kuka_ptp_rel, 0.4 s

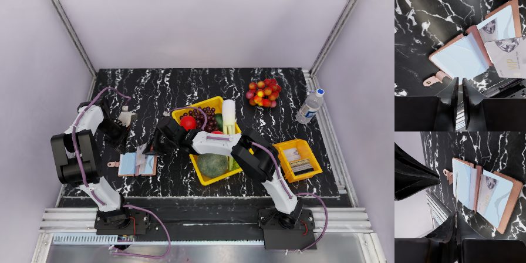R joints 59 126 88 2 -13 69, 248 231 88, 23 79 -58, 4 -60 -80, 0. L joints 11 98 68 -62 17 37, 260 330 72, 1 -29 -96, -44 -86 26, 5. Camera -172 14 963, 50 1 -86, 0 -100 -1

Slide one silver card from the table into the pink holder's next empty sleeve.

R: PTP_REL {A1 0.27, A2 2.66, A3 -1.25, A4 5.51, A5 -0.35, A6 1.06}
R: GRIP(0.0)
L: PTP_REL {A1 0.58, A2 1.57, A3 -4.03, A4 5.88, A5 -1.79, A6 2.04}
L: GRIP(0.0)
